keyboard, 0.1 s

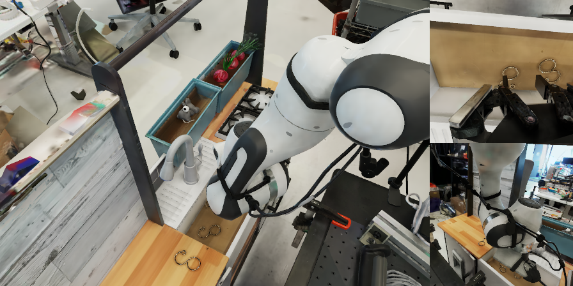R 30 858 501, -13 99 7, -39 2 -92, 48. Camera 834, 0 76 65, 100 0 0

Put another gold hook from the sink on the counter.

> a1 f6 w3 x1
